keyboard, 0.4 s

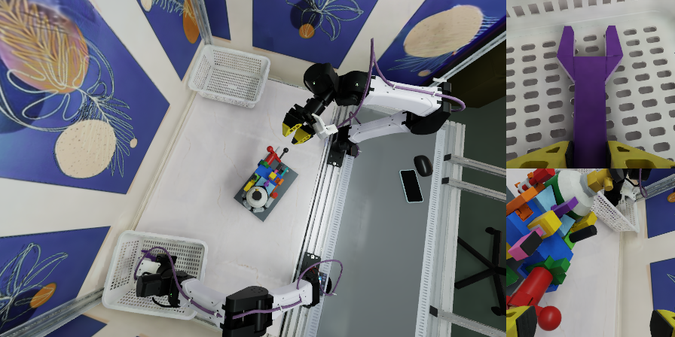R 119 566 239, -62 37 -70, -59 -80 9, 59. L -397 818 -197, -67 72 20, 28 0 96, 18. Camera 847, -1 97 23, 100 1 0

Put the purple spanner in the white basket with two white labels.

L> r1 x18
